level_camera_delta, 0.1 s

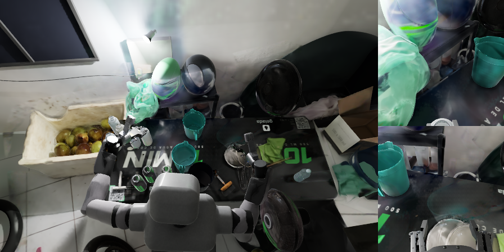R 318 1205 548, -17 58 79, 98 -1 22, 70. L -293 1247 665, 47 58 67, 82 0 -58, 36. Camera 1448, 0 87 48, 100 0 0

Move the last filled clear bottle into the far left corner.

L501502500500500500520
